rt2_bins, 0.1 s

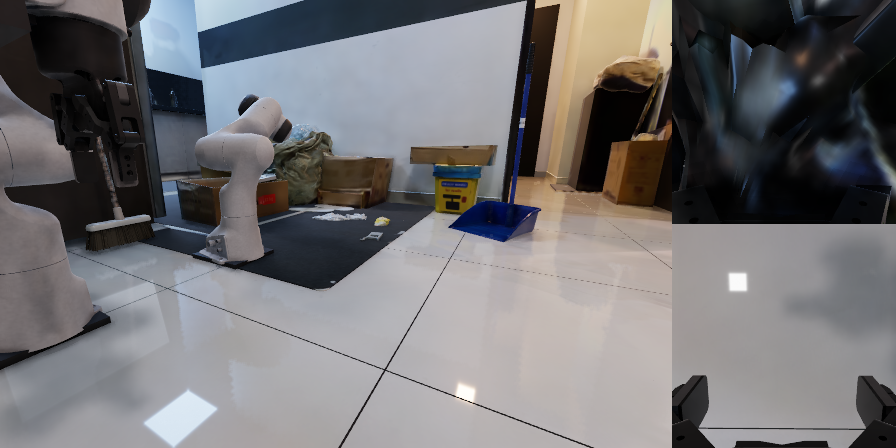R 330 -242 315, 0 0 -100, -100 0 0, 85. L -530 735 97, -14 -22 -97, 85 -53 0, 61. Camera 740 -413 347, -48 84 -24, 87 50 0

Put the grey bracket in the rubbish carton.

0 128 128 128 128 128 128 0 128 128 133 128 128 128 72
